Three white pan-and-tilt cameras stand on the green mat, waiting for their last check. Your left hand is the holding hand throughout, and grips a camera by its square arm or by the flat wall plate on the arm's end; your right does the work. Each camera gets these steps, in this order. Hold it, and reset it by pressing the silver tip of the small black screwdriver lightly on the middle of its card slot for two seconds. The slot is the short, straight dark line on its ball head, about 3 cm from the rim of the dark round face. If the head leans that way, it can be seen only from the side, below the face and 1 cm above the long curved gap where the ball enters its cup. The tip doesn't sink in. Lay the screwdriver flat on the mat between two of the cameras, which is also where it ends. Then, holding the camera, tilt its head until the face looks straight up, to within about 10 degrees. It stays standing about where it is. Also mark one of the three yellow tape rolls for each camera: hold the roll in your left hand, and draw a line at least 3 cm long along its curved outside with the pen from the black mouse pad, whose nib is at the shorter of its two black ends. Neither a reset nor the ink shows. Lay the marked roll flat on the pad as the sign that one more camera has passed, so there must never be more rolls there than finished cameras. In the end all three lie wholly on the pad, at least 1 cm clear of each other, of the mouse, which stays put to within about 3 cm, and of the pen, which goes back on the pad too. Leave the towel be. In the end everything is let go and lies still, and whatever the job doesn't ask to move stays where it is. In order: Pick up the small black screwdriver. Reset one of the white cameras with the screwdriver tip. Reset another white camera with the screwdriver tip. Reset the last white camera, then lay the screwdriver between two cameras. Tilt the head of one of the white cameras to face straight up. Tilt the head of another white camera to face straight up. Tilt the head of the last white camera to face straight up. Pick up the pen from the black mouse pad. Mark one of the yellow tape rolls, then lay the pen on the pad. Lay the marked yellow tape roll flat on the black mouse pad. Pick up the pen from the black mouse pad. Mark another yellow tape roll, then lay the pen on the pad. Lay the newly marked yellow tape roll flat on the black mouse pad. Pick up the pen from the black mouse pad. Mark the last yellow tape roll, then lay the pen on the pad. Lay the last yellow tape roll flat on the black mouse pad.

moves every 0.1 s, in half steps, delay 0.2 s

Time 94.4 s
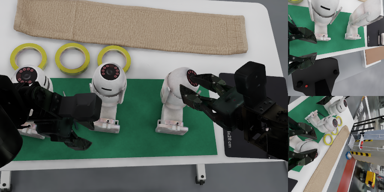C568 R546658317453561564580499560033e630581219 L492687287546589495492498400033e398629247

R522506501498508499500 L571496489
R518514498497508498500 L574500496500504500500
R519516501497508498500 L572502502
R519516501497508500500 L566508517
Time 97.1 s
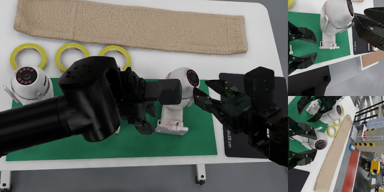C568 R557665318463564568588500548033e630580218 L532693300546588494490498401033e435633263

L515524496
L512520501
L510518500
L507516500
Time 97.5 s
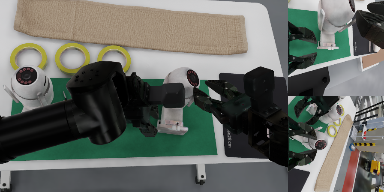C568 R557665318463564568588500548033e630580218 L535697299546588494491498400033e438634262

L507514500
L507512500
L506514499e504494505
L506514499e503492507
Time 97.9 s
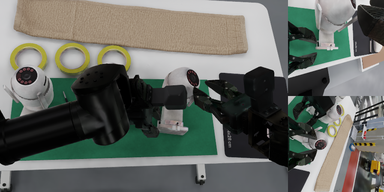C568 R557665318463564568588500548033e630580218 L537699299546588494491498400033e439635262

L500508503502498501467
L500502503502498501467
L502500501500500500475
L500500500500500500491
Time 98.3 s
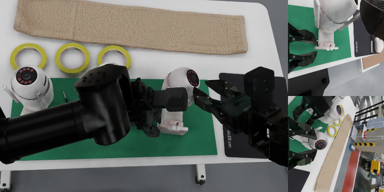C568 R557665318463564568588500548033e630581218 L537701299546589495492498400010e439634262

L500500500500500500490
L500500500500500500490
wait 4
R500498507
R497494515
R495484531
R494480540
